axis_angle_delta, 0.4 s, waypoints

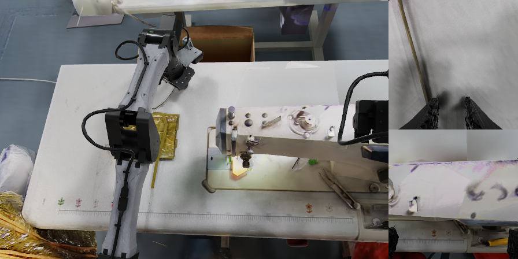R 272 -278 314, 45 -1 -89, -3 -100 -1, 94. L 551 136 15, 15 -12 -98, -58 -81 1, 25. Camera 0 -6 864, 42 10 -90, 5 -99 -9

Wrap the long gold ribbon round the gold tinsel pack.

right position: 0.0 0.0 0.0
left position: -0.1 0.3 5.1; rotation: -0.17 -0.98 0.01 2.8; gripper: 2.6
